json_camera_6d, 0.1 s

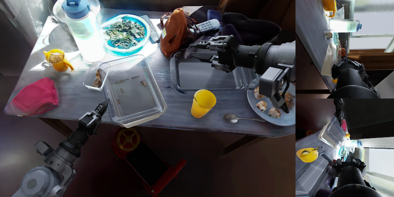R 132 -136 535, -68 -28 68, -37 -67 -65, 33. L -132 9 622, 52 -77 38, -1 -45 -89, 7. Camera 697, -1 -45 -89
{"right": {"position": [0.132, -0.136, 0.535], "rotation": [-0.631, 0.692, -0.350, -0.371, -0.666, -0.647], "gripper": 0.033}, "left": {"position": [-0.132, 0.009, 0.622], "rotation": [-0.855, -0.461, 0.238, -0.007, -0.449, -0.894], "gripper": 0.007}}

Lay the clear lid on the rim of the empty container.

{"right": {"position": [0.132, -0.136, 0.528], "rotation": [-0.626, 0.699, -0.346, -0.401, -0.669, -0.626], "gripper": 0.034}, "left": {"position": [-0.133, 0.019, 0.626], "rotation": [-0.868, -0.441, 0.227, -0.006, -0.448, -0.894], "gripper": 0.000}}
